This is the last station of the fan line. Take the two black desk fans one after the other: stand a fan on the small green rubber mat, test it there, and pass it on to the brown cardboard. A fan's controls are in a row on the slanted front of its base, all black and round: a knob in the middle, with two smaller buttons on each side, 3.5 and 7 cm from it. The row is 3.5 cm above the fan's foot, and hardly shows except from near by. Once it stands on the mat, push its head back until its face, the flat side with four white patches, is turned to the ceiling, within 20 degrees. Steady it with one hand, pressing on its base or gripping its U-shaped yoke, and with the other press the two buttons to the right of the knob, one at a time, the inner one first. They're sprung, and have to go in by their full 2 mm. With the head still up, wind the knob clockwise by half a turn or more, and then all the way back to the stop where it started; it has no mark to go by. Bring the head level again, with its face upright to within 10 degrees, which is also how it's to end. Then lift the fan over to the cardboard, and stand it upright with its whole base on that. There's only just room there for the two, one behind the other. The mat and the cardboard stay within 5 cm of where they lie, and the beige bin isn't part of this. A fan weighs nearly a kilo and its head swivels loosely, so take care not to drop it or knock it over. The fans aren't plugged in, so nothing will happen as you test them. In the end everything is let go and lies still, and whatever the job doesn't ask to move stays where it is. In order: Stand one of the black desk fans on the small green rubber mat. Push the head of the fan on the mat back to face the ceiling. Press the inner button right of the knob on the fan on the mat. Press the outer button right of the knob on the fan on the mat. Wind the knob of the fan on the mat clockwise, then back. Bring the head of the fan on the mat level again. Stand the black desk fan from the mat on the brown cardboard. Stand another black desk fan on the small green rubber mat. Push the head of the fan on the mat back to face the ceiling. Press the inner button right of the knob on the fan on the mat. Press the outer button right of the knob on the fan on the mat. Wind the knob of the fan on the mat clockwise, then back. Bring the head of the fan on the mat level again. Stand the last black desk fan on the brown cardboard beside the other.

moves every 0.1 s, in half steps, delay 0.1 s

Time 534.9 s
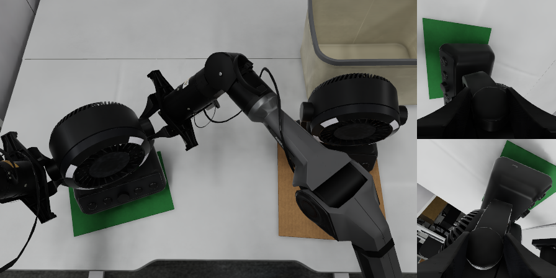C563 R469666342432573493547536419040 L424666317506590544455463581040

R487520477492494498490 L493516472494494500490
R491518482494498498490 L495516482494496500490
R495520488494500498490 L495516488494498502490
R496522490494500500490 L498518492
R496522490 L496520494
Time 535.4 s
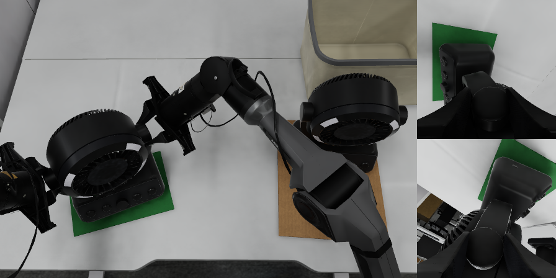C563 R467668339432573490549535420040 L423668313505590543452464580040

R496522492 L496520496
R498520494 L496520498
R498516496 L498518500
R498516496 L498516500
R498516496 L498516500
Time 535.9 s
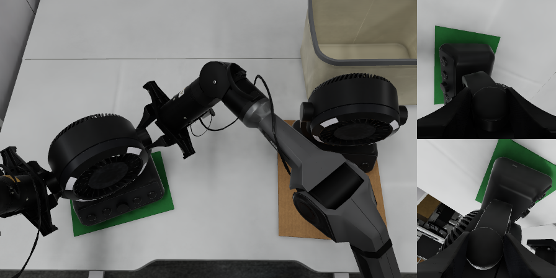C563 R467671339432572489549534420040 L423670312504590542452465580040

R500516494 L498516500
R500514494 L498514500
R500510496 L498510500
R500508496 L498510500
R500506496 L498508500
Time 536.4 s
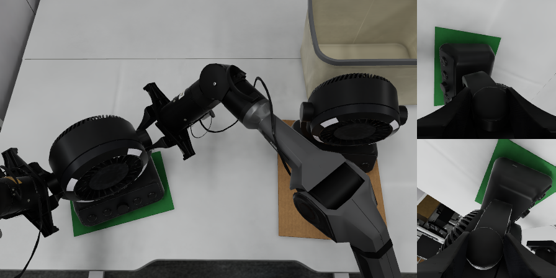C563 R467672339432572489549534420040 L423672312504590543452464580040

R500506496 L498508500
R500506496 L498508500
R500506496 L498506500
R500506496 L500506500
R500504496 L500506500
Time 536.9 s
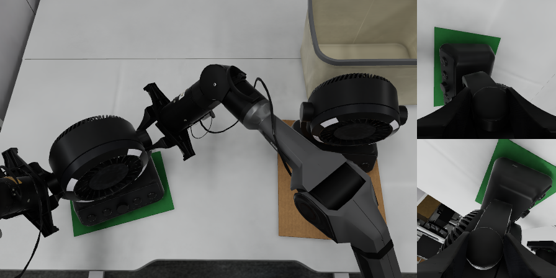C563 R467672339432572490549535420040 L423672312504590543452464580040

R500504498 L500506500
R500504498 L500506500
R500504498 L500504500
R500504498 L502504498
R500504498
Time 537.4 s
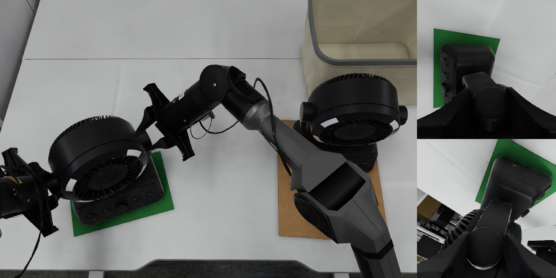C563 R467672339431572489548534420039 L423672313503590543453464580039

R500504498
R502504498
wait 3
R502504500498498498532 L502502500500500498537
R500502500498500498532 L502502500500500498537
R502504500500498498523 L502502496498500498528
R506518500504494494500 L499506488494502500508
R508518500504494494500 L497508486492502502500
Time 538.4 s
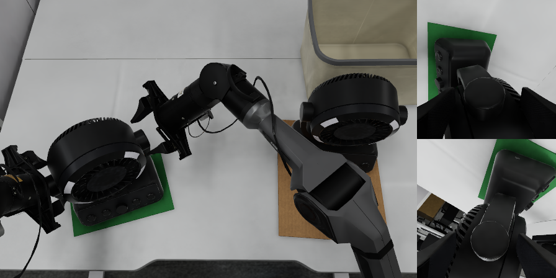C563 R465670339430570490545533417070 L423671314504589546451462578074

R508518500504494496500 L497508488492502502500
R506514502504496496500 L497506488494500502500
R528492509 L497470476498510506500
R553472514502502498500 L498436462503518512500
R572484509514502495500 L509422472509526518500
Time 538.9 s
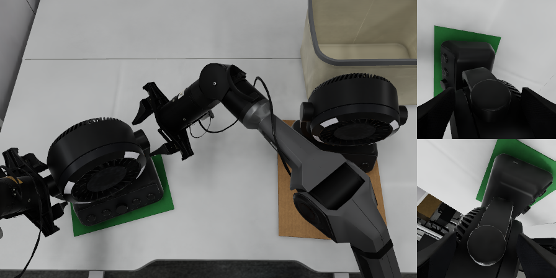C563 R467671339431572489548533419070 L423671312505590543453464581075

R584500504526500495500 L515424485515528523500
R568512501530498497500 L514442499515524519500
R552532500538494492500 L520444505519524519500
R544546496542492488500 L530442507521528519500
R538554490547486484500 L542440508525532519500
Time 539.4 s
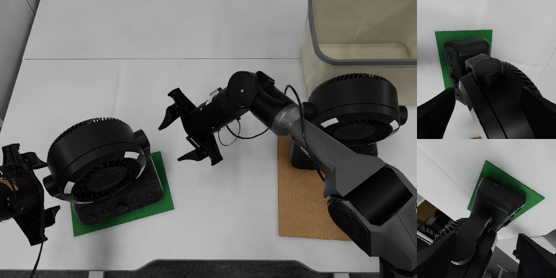C563 R481675337436576496553541426070 L427660309502588547474455586075

R531556487547482484500 L550442506527534517500
R525550483547478484500 L560454503527536513500
R523546483547476484500 L566462501528538507500
R519540483547476484500 L573466513528538505500
R517538483545474484500 L577470523526540505500
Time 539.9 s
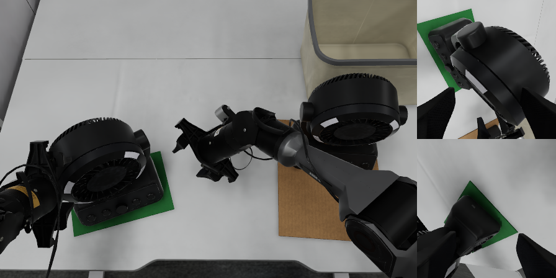C563 R488687332444583509567551446070 L437653308506583556499444583075

R511530485541474486500 L576474539524538507500
R507522486540474488500 L574474553522536507500
R504512492534480492500 L564478553518528507500
R502508492532480495500 L529466561516518503500
R500508492530480497500 L493456568512510501500
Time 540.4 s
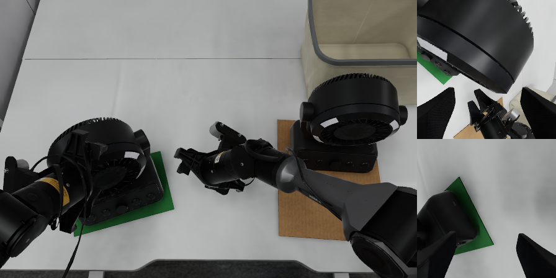C563 R491696327451585520581553474070 L452650315517576563522435572075

R500508490532480497500 L473450575510506500500
R495508488534476496500 L468456580508506498500
R493506486538474496500 L462464584508504500500
R494500492532480497500 L471474567508504500500
R492498490532480499500 L471490567508504500500
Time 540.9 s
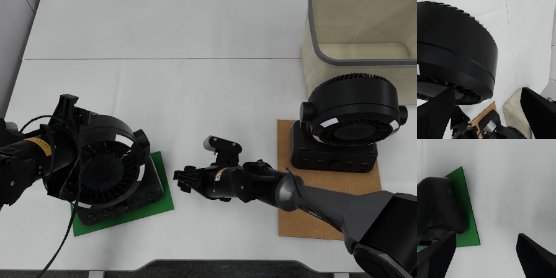C563 R491700323451583527586551498070 L446645328518576563524434571075

R490498490536478498500 L467504572508502500500
R490496492530482499500 L473504561508502500500
R488496493532482499500 L473518561508502500500
R488496493536482498500 L471530561508500500500
R490494496532484499500 L476526551508500500500
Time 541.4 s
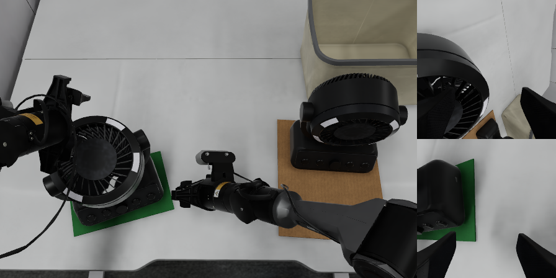C563 R490702319449579535586547520070 L440649339519575563526434571075

R490494494536482494500 L486514535506500500500
R490496496540484494500 L493502516
R492498498546484490500 L496496510
R496500498548484488500 L496496508
R500500502545488486500 L477486487502494498500
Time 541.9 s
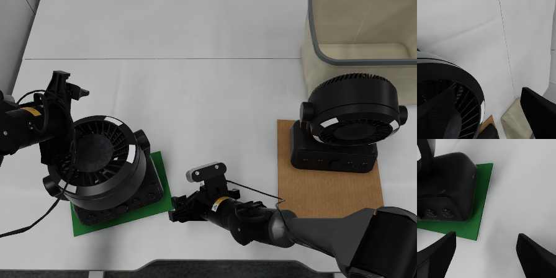C563 R487702317447572544583537541070 L438652344520575563526434570075

R504498506539492486500 L459474468498490496500
R504498510536496488500 L448466448494488494500
R506496510533498486500 L445470436490486490500
R506496510533498486500 L445476432489484486500
R506494510533498484500 L443480432489482484500
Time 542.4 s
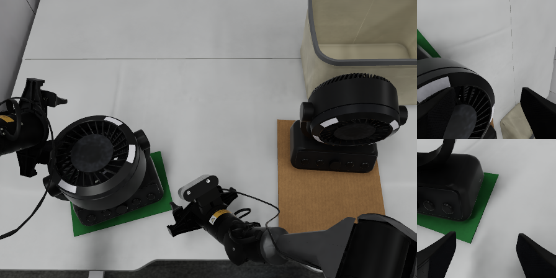C563 R487703317449564558581515556070 L429650336517578560517438576075

R508496510524500489500 L464482454495488488500
R506494508523500487500 L474496449495488486500
R504494508525500485500 L475506439495486482500
R502494508529500483500 L471514427493482478500
R496490508531500483500 L481530429495482476500
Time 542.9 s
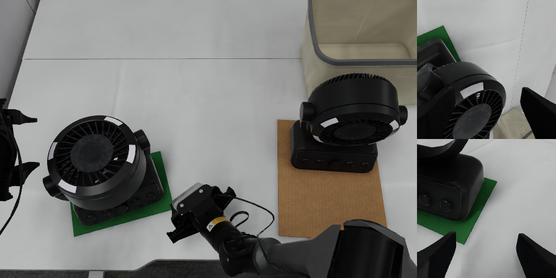C563 R487703317453559566580497560070 L419651325518580557500442582075

R490486510531500483500 L493542432497482476500
R486482511531500481500 L499552436499482478500
R476482507535500476500 L507556444503478474500
R466484502539500472500 L514560451505474470500
R448486490537498468500 L519546471507474468500
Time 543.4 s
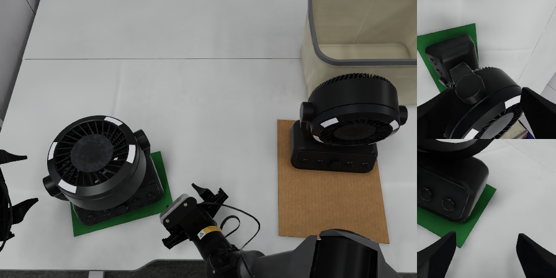C563 R483702317459552575575473560070 L416662311523579557476448582075

R437488483531498469500 L516528489509476470500
R445490482525498475500 L514512501509482476500
R453492482517500481500 L510500504507490486500
R463496486511500487500 L508496504504496492500
R467494489508502492500 L506494502
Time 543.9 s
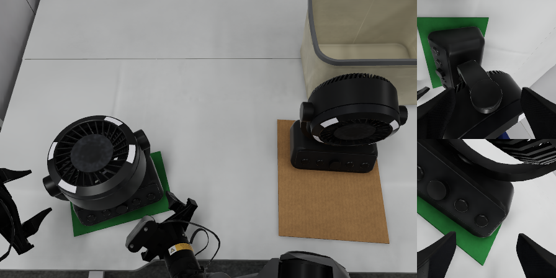C563 R471702312463547580563449559070 L418668309527573563456452576075

R476494491506502496500 L506494500
R482494493506502496500 L506494500
R486494495506502498500 L504494502
R488494497504502498500 L504494502
R488492497 L502496502
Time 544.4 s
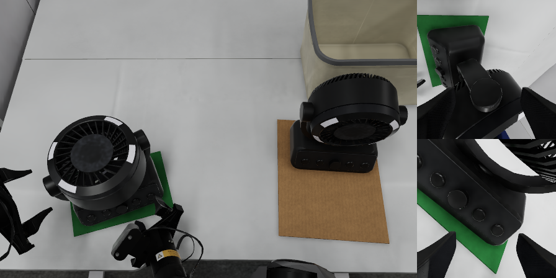C563 R465703309464547580560446559070 L418668309528573563456452576075

R488492499504504498500
R488494497
R494494498
R500492502
R504492504504504502500
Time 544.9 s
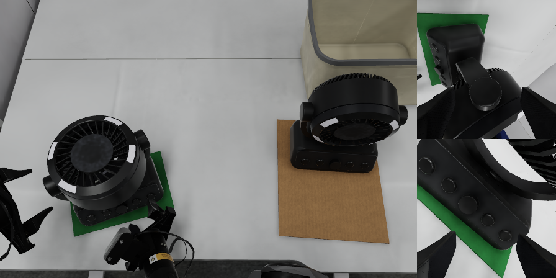C563 R462704308464547580558444559070 L418668309528572563455452575075

R504490506504504502500
R504490506504504502500
R504490506504504502500
R504492504
R502494502
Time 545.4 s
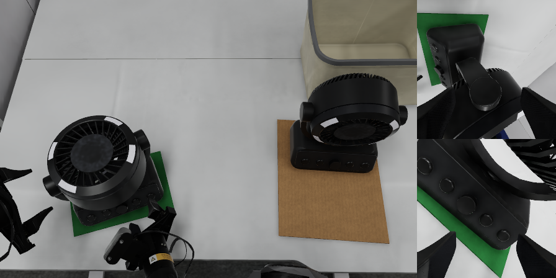C563 R462703308465547581559443558070 L418668309528572563455452575075

hold
hold
hold
R494502506500502500460 L502504504500502496484
R489506515500504500460 L506508508498504492484
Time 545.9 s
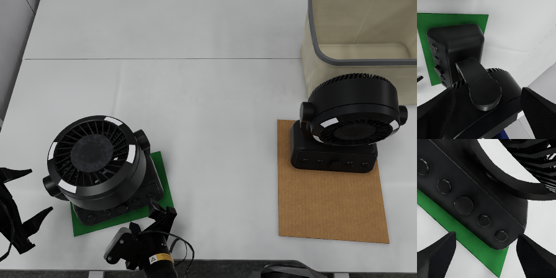C563 R463703308465546582559443557070 L418668309528572563455452575075

R485510519502504500460 L509514512495506488491
R487514521502504498465 L511518514493506488500
R495512518502504496477 L507516512496504490500
R497510518 L505514512498502494500
R499508516 L503514512
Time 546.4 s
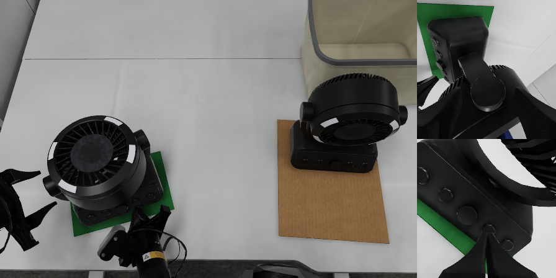C563 R459704310466545583561444556000 L421669311535571561455456577060

R499508516500504498500 L503518514498500496500
R499508516 L505522514
R499508514 L503522512496500496500
R501506512 L502518506
R502506508 L500516502
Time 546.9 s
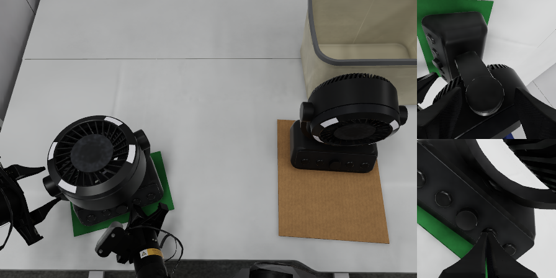C563 R458704312467545583562444555000 L422670313536571561455456578060

R504506506 L500514500
R504506506 L498514500
R504504506 L498514500
R502504506 L498510498
R502502504 L500506500
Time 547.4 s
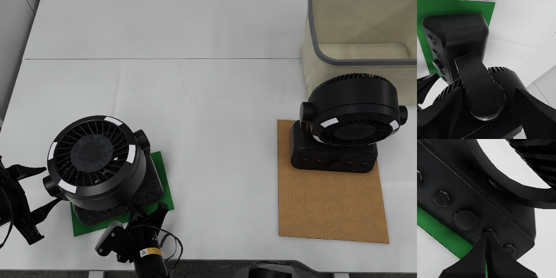C563 R458705312467545583562444555000 L422671313537571560454458578060

hold
hold
hold
hold
L500502500498500498461
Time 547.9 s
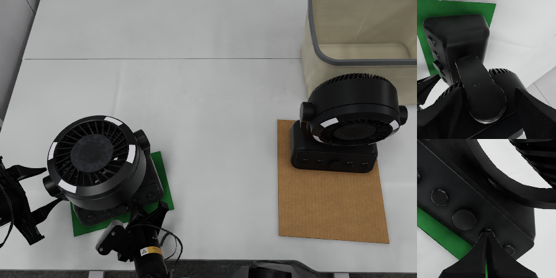C563 R458705313468545583562443554000 L422672313537571560454458578060

L500504500498500498461
R500504508 L500504500498500498475
R499506516 L500502500500500498482
R499506516 L500502500500500498482
R495506512 L500502500500500500482
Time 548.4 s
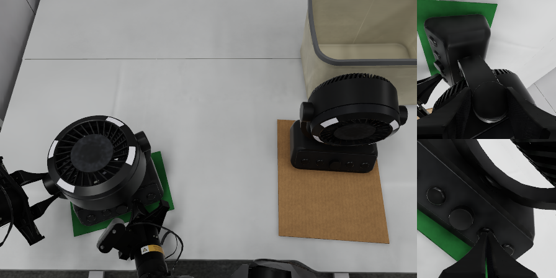C563 R459705314469545584562443554000 L422672313537571559454459579039

R490504508
R486506509
R487508513
R485508517
R485510519
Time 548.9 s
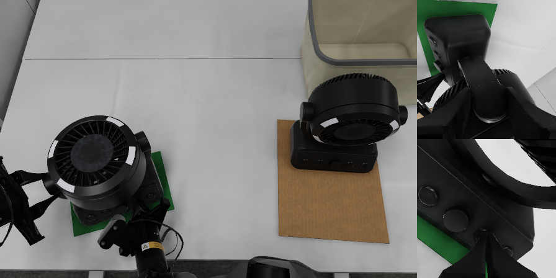C563 R459706315470545584563443553000 L422672313537571559454459579039

R485510519
R487508519
R489508519
R489508519
R489508519
R489508519
R489508519
R489508519
R489508519
R489508519
R489508519
R489508519
R489508519
R498496498
R507484478
R527488487
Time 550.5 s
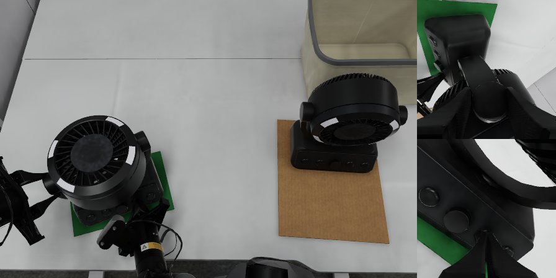C563 R459706315470544584563443553000 L422672313537571559454459578039

R542490498
R544494508
R534496508500496502500
R515498511
R499500512
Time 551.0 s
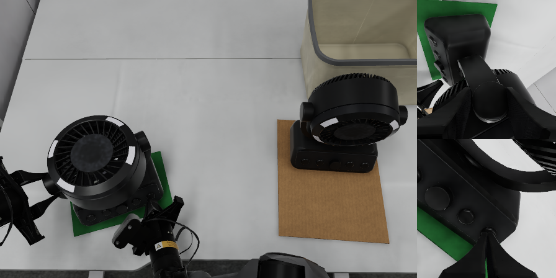C563 R467705316470545584562442553000 L422672313537571559454459578039

R492500510
R490502508
R488504507
R488504507
R488506509
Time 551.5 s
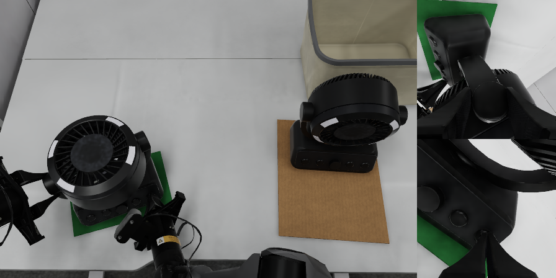C563 R467705318470545584562442553000 L422672313537571559454459578039

R487508513
R485510517
R485510519
R485510517
R485510517
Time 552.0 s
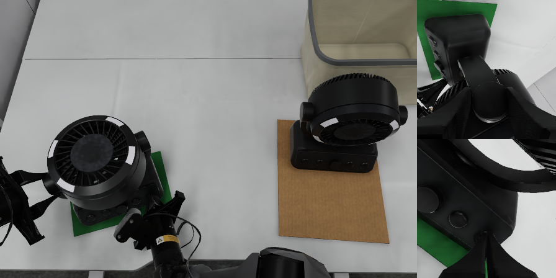C563 R467706319470544584562442553000 L422672313537571560454459578039

R487510515
R487510515
R487510515
R487510515
R487510515
R487510515
R487510515
R487510515
R487510515
R487510515
R487510515
R495500488500492496540
R504492462500490494540
R474492453501488488531
R448492450503488486511
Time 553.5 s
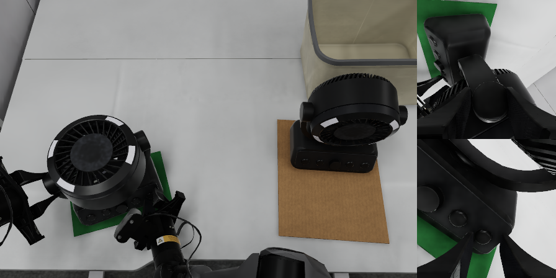C563 R467705318469544584561441553036 L422672313537571560454459578039

R440492461503490488500
R445496470503492488500
R455500476504494490500
R459500482504496490500
R465498484504496492500
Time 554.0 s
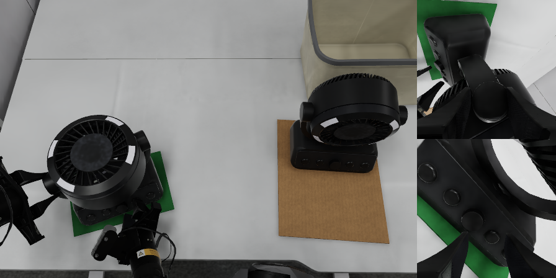C563 R456704311467545583552436556042 L422672313537571560454459578039

R469498483502496492500
R479498487
R488500493
R494502498
R494504504
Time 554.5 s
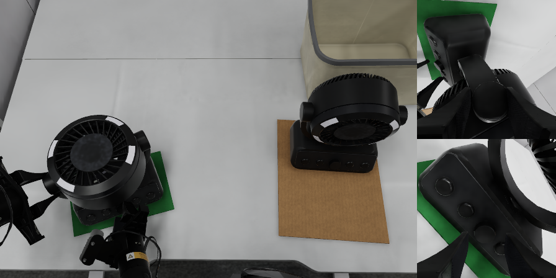C563 R451704310468546583549433556042 L422672313537571560454459578039

R492504508
R492502504
R492504508
R492504510
R494504508
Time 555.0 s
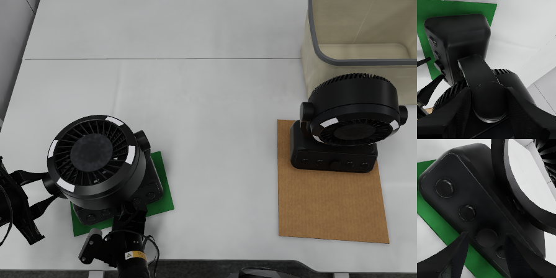C563 R450705311468546583549433556042 L422672313537571560454459578039

R494502504
R494500500
R494500498
R494500498
R494500498
R494500498
R496500498
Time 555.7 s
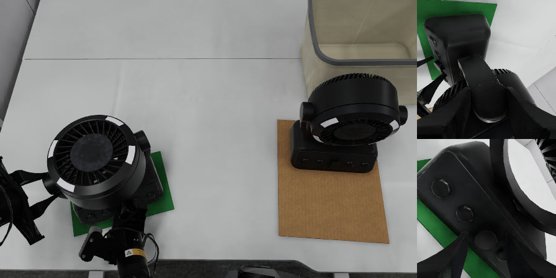C563 R450706312468546583549433556042 L422672313537571560454459578039

hold
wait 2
R498500504
R498500506
R498502506
hold
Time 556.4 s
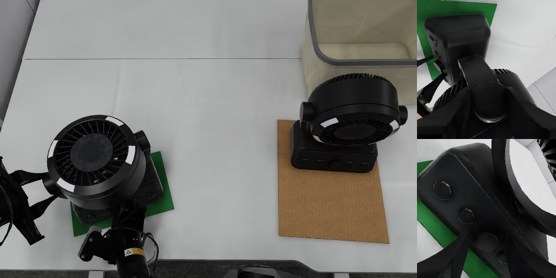C563 R449706312468546583549433556042 L422672313537571560454459578039

hold
hold
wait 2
R500498498502500502479
R502498498500502502479
R502500498500502502489
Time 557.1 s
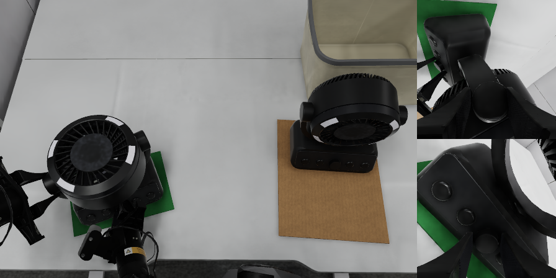C563 R449706312467546583548433556029 L422672313537571560454459578039

R502500498500502502494
R502500498486520535494
R502500498473536567494
R502500498464550592504
R502500498460554600500
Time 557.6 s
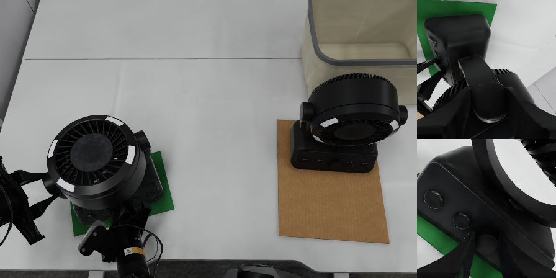C563 R449706312467546583567449554027 L422672313537571560454459578039

R502500498459554602500
R502500498459554602500
R500500496459554602500
R500500496459554602500
R500500496459554604500
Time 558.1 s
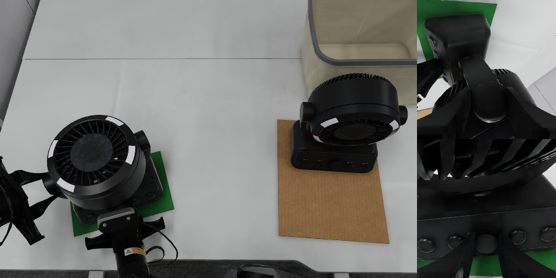C563 R449706312468545583594520526027 L422672313537571560454459578039

R500500496457554604500
R500500498471538571500
R498500496484520537500
R498500496494506510500
hold
